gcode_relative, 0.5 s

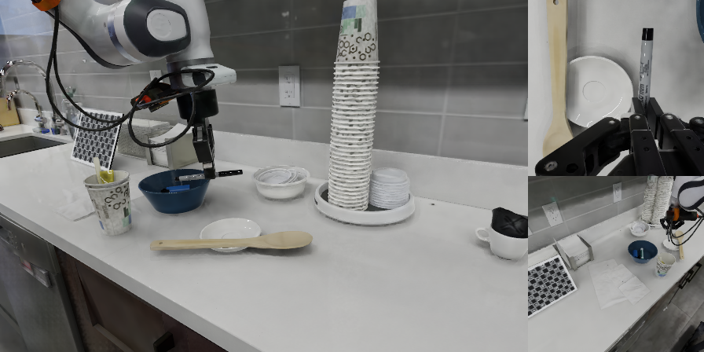R 586 -73 129, 2 -6 -100, 75 66 -2, 10. Camera 142 -562 346, 74 58 -33, 60 -80 -5

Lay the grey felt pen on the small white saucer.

G91 G1 X-10.6 Y-51.3 Z-21.4 A-0.8 B-1.0 C-2.7 S0.5
